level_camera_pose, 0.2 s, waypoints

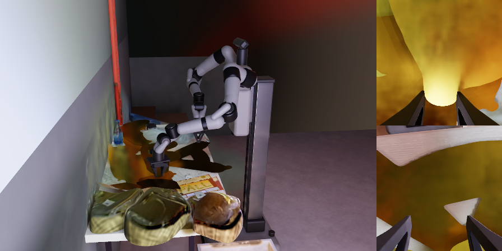R 59 734 1785, -1 100 1, 1 1 -100, 54. L -149 804 1481, -2 100 3, 92 0 40, 30. Camera 840, 0 34 94, 100 0 0
R515684696499600501501501400054 L463701620498600503592500540030

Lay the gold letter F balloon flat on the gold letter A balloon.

R515684696499600501501501400055 L465700623499600503597500525019
